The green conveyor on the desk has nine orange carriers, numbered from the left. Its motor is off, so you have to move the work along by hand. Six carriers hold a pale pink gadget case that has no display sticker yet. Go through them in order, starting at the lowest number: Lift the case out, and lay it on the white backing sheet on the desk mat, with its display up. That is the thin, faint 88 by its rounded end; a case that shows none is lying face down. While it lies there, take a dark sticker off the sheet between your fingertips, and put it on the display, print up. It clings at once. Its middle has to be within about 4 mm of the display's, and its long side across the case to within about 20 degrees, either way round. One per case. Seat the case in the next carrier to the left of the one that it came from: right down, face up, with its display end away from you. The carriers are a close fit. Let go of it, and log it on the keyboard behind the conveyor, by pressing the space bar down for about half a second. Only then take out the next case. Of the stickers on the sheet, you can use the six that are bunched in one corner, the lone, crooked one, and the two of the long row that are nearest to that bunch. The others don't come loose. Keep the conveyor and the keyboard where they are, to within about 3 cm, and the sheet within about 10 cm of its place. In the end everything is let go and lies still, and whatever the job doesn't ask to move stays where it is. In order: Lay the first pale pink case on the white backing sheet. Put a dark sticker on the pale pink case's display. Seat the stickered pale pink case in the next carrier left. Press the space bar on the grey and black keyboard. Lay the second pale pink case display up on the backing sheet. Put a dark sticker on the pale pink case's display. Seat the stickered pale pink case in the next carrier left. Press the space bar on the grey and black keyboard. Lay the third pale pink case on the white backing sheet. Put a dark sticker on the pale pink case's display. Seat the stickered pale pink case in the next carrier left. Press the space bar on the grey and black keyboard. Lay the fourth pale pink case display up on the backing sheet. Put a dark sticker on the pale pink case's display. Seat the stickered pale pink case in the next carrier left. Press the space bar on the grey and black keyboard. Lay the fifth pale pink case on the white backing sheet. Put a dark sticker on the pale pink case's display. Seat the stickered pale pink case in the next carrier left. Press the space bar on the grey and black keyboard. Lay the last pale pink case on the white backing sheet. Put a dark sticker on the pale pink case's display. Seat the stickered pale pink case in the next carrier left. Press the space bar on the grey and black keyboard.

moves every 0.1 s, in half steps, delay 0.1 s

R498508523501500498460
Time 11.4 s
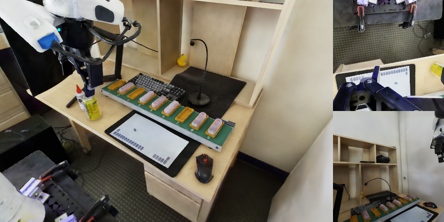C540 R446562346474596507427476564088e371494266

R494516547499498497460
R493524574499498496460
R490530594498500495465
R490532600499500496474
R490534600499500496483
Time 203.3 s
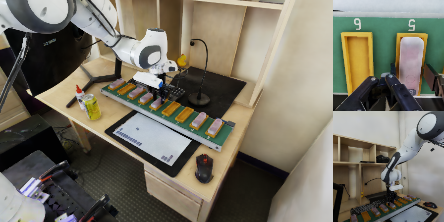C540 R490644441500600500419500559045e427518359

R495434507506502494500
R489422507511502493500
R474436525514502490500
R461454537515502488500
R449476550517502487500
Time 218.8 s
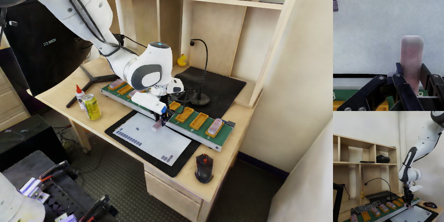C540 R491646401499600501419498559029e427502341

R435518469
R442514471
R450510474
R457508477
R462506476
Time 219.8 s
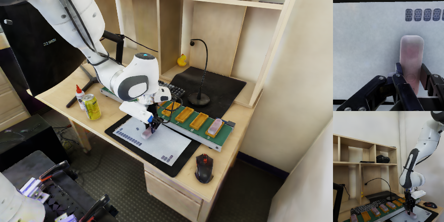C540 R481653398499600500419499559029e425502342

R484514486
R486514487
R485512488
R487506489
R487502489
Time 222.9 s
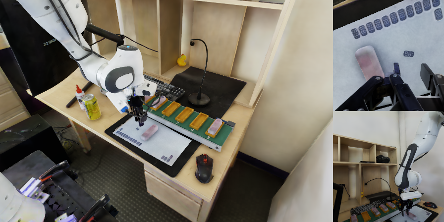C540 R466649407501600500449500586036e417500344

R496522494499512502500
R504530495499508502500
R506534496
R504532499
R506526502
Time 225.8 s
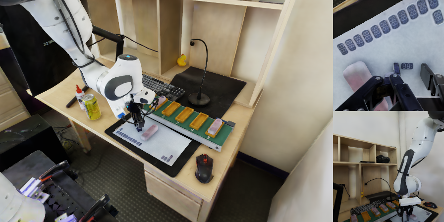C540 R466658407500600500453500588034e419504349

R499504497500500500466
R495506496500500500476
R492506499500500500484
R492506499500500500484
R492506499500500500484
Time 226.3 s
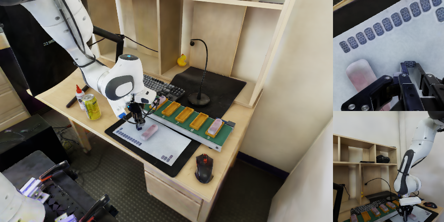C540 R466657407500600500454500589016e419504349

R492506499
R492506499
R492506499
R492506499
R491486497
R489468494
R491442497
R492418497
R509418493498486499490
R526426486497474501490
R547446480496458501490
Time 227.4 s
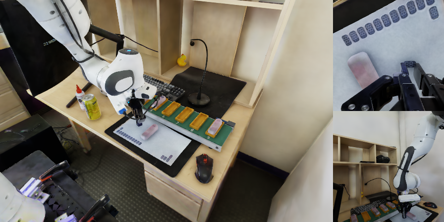C540 R468650409500600502449498586016e418502346

R563466478494452498490
R550476479494462498490
R544484484494464500490
R537488490496466501490
R536490494496466501490
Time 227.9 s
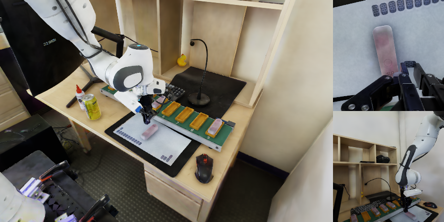C540 R478647406500600502430498572016e421501343

R532490494494474500490
R528492493494480500490
R521494495494486500490
R519494494496488501490
R515492495494490500490
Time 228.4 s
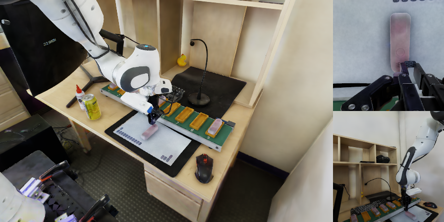C540 R483648406500600502422498563016e424502344

R515492495494492500490
R515494495494494498490
R515496493496496499490
R512494491
R509490493
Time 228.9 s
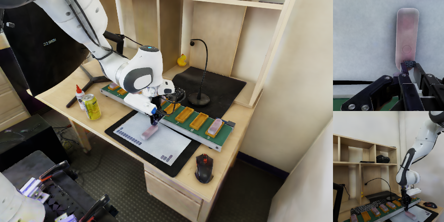C540 R485649406500600502421499561016e426504344

R506488496
R503486497
R503486499
R503486497
R501488496
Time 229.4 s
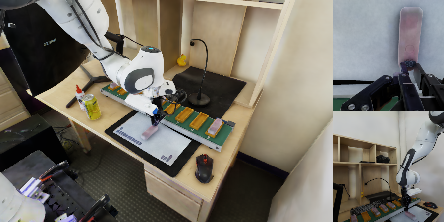C540 R486649406500600502420499560016e426504344

R500488494
R498490495
R498492495
R497492497
R497494497
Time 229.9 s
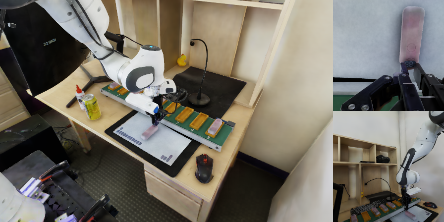C540 R486648406500600500420500560016e426504344

R497496497
R497500497
R497502497
R497502497
R497502497
R497502497
hold
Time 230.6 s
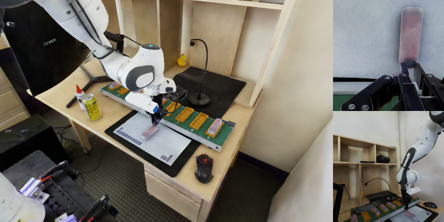C540 R486648405500600500420500560016e426503344

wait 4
R501504503
R501512504
R500516506
R500516506
R501516509
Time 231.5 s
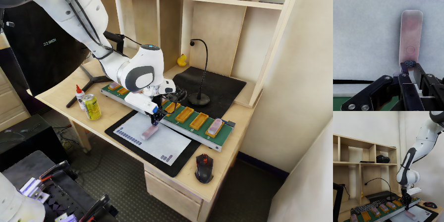C540 R486648405500600500420500561016e426503344

R503514510
R503514510
R503514510
R503514510
R505512510
R506510508
R504506508
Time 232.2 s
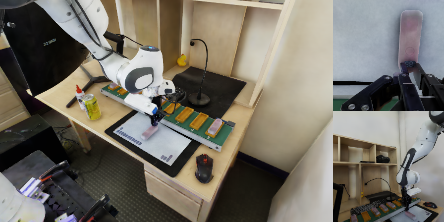C540 R485650405500600500420500560016e426504344

R504502506
R504500506
R504498506
R503502503
R501506503
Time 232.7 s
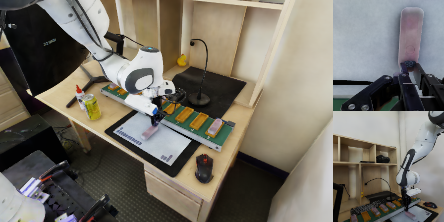C540 R486650406501600501420500560016e426504345

R500510500
R500510500
R500508500
R500506500
R500504500
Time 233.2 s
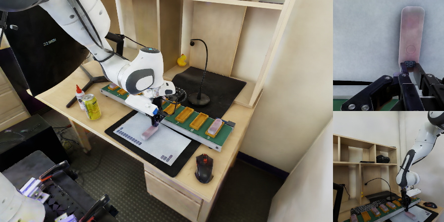C540 R486651406500600500420500560016e427505345

R500504500
R500504500
R500504500
R500504500
R500504500
R500504500
R498504499
R498504499
R498500499499500502530
R498498499499500502530
R498494499499500502530
R500490500500500500521
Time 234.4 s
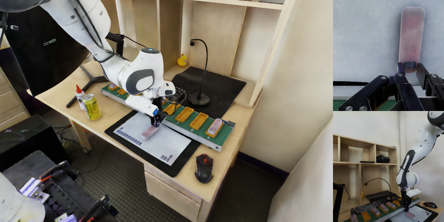C540 R486652406500600500420500560033e427505346

R488484485500500500512
R478484473
R476484471
R471484462
R468480459
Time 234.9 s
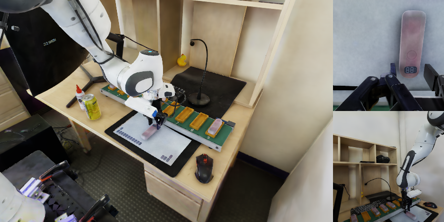C540 R485653404500600499420500560046e427505346

R466476458
R470474464
R476478471
R481484476
R484488480
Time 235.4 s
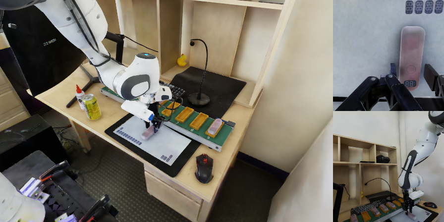C540 R482654401500600499420501561046e426504345

R485492482
R486496485
R488498487
R489496490
R491494490
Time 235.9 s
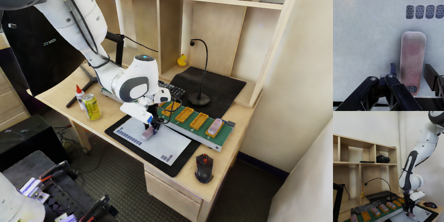C540 R481656399501600499420501561046e426504345

R490490492
R490488492
R490488492
R490488492
R490488492
R492486493
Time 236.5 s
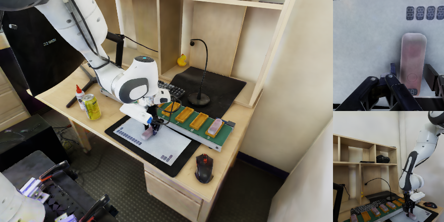C540 R481656399500600499421501561046e426504345

R493486495
R497488497
R499492497
hold
hold
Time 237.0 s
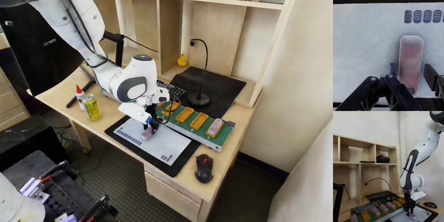C540 R480654399501600500420500560046e425503344

R501504498
R500504500
R502504501
hold
hold
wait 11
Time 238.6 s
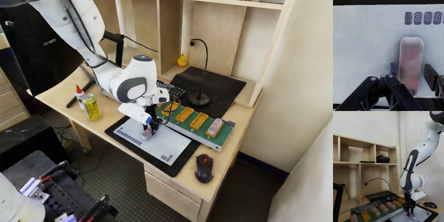C540 R480654398500600500420500560046e425503344

hold
hold
hold
hold
R498500499500500500460
R498500499500500500460
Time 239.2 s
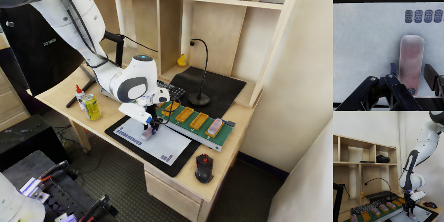C540 R480655399500600500420500560043e425503344

R498500499500500500460
R498500499500500500467
R498500499500500500470
R498500499500500500470
R498500499500500500470
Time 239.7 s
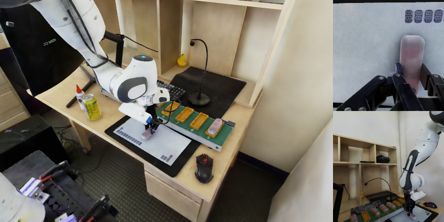C540 R480655399500600500420500560029e425503343

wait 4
R501482498
R503466499
R508434503
R513406505
R526392509
R535390508
R557414513
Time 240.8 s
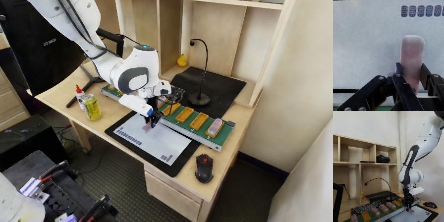C540 R482643401499600501421499561029e423499340

R574442518
R564468512
R574486518496496499490
R582494525494496498490
R596498534494496498490
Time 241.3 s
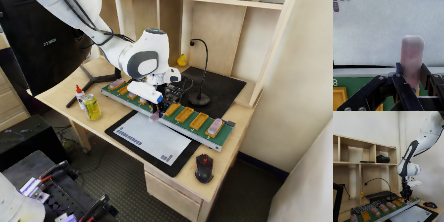C540 R492634405499600502420498561029e424499338

R605498539497496497490
R611498541497496497490
R609496540
R606500543
R601502546
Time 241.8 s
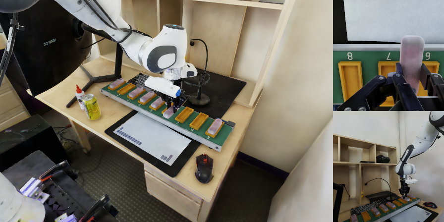C540 R509632411499600501420499560029e431506343

R575506535
R560520536
R548532534
R536530530
R531532526
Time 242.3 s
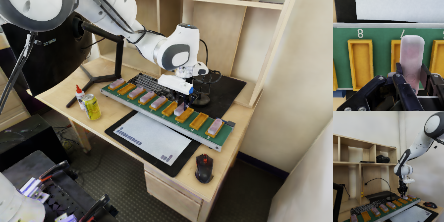C540 R518636416500600501419499559029e437514347

R526530522
R520520515
R517518512
R514516509
R512512508
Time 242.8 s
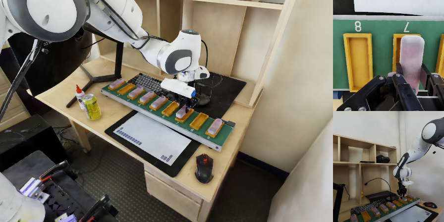C540 R520641418499600500419500559029e439519350

R513512507
R511514506
R511516506
R511518506
R512514508
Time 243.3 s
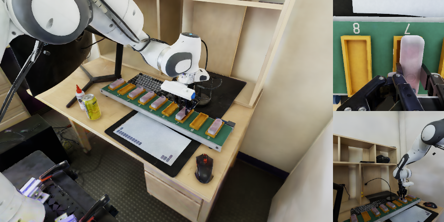C540 R519643418499600499419500559029e440520351

R512514508
R512514508
R512514508
R512514508
R512514508
R513514507
R513514507
R511496506
R511480506
R512480508
R514478509
R511486506
R508494503
R506502502
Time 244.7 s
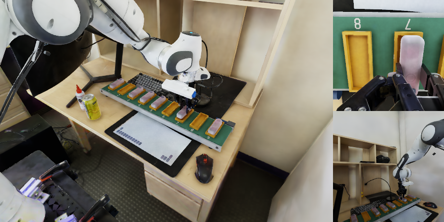C540 R521641419500600500419500559029e440520351

R506506502
R506508502
R507510505
R509510505
R509512505
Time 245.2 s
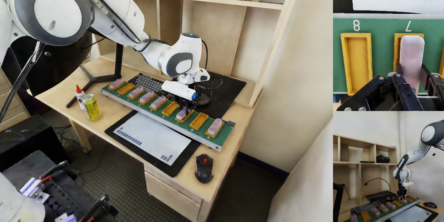C540 R520643418499600499419500559029e440521351

R507510505
R508508503
R506506502
R506504502
R506504502
R506504502
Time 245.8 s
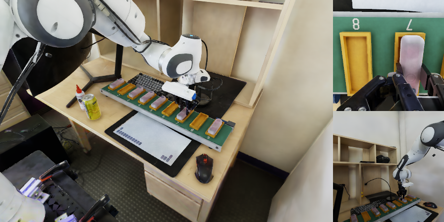C540 R521644419499600500419500559029e441522351

R504502501
hold
hold
hold
R502498501500500500516
R500494500500500500516
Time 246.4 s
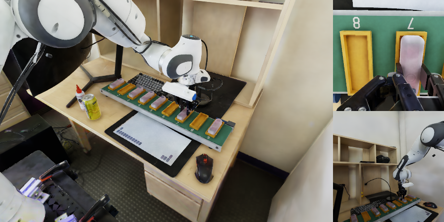C540 R521644419500600500419500559029e441522351

R500494500500500500516
R500492500500500500510
R499470502
R499450502
R495432507503500497500
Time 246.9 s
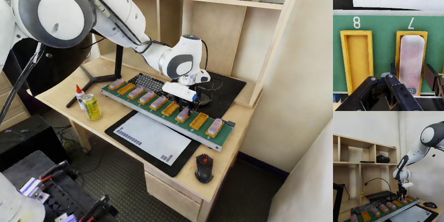C540 R522644419500600501419500559045e440521351

R486420510506500496500
R464434524508500494500
R443454537508500494500
R425474552508502494500
R416486559508504494500
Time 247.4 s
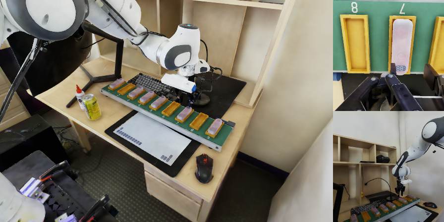C540 R520635427504600507418500558045e437518351

R416488559509506493500
R418488558509506493500
R421486555509506493500
R423484556509506493500
R441482535506506494500
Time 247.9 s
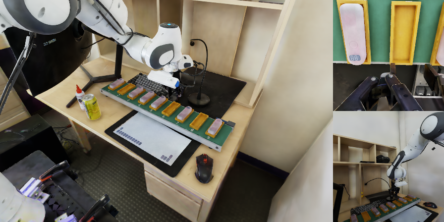C540 R507636442509599514419500558045e432516354

R441484536506506494500
R439484540506506494500
R432484548507506492500
R443484535505504493500
R443486537505504493500
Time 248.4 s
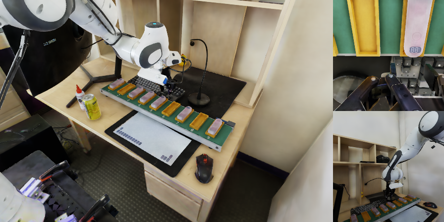C540 R496636453512597519419498559045e427516357

R446488540505504491500
R442490550506504489500
R454492535503504491500
R453496539504504489500
R453496543504504489500
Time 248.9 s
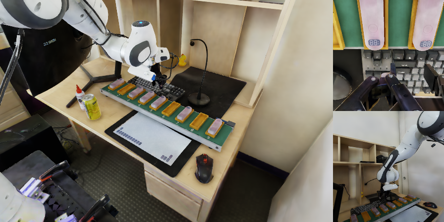C540 R486635463515596525420497560045e422517361

R450498552507504487500
R461498539504504489500
R458498547504504489500
R458496553505504487500
R458494559507504487500
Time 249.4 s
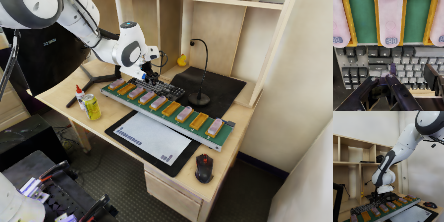C540 R477635473519594529420497560045e416519365

R458502566507504487500
R459510568507504487500
R478532556505504487500
R495552545504502489500
R510560531501502492500
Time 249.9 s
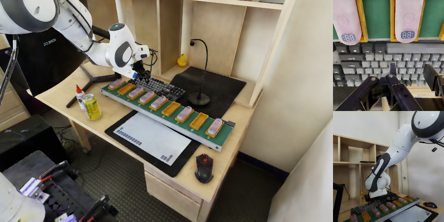C540 R468639483523591533421498561045e412524370

R519560524501502492500
R519548519500502494500
R516536516500502494500
R512522515
R509512512
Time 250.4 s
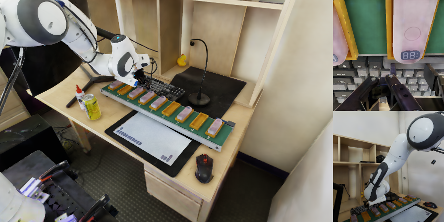C540 R469651484524591533421499561045e412532374

R507508511
R506512506
R506512506
R505510504
R505512504
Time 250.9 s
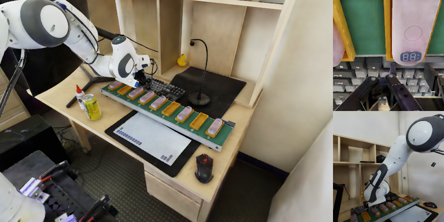C540 R470651486525591534421499561045e412533374

R506512502
R506506502
R504502501
R501472498
R498442495
R492414487
R485392476
R483412469
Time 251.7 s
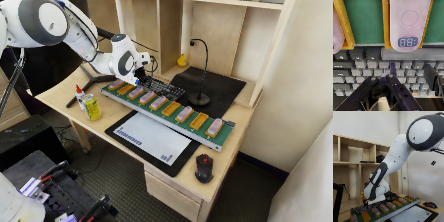C540 R470644488526589537421498561045e412531373

R482442462492502499500
R484470461491502501500
R487486464490502499500
R490492469490502499500
R491490471492502499500
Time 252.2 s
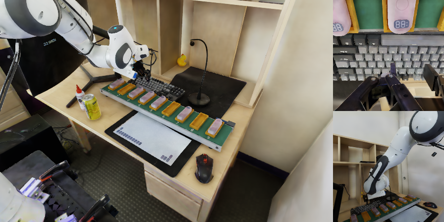C540 R469638486526590536421498561045e410525370

R491486478494502500500
R493486483
R497490490
R499496496
hold
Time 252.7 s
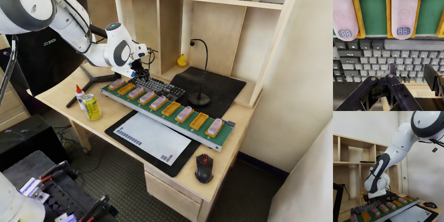C540 R468636483526591533421500562045e409522369

R501506503
R501506504
R502504507
R502502507
R502502507
R502502507
R502502507
R502502507
R502502507
R502502507
R502502507
R504502508
R502500507
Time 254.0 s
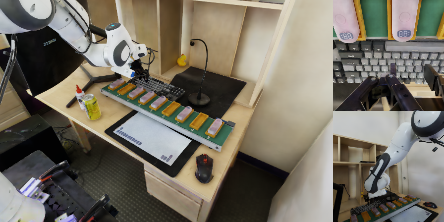C540 R468636482526591533421500562045e409522369

R502500505
R503500503
hold
R518498485499500502500
R533498467497500503500
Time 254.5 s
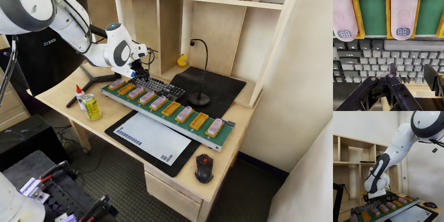C540 R468636483526591533421500562045e410523369

R552498448494500504500
R560498430492498506500
R557496422490496509500
R549494415490494511500
R542490411489494513500
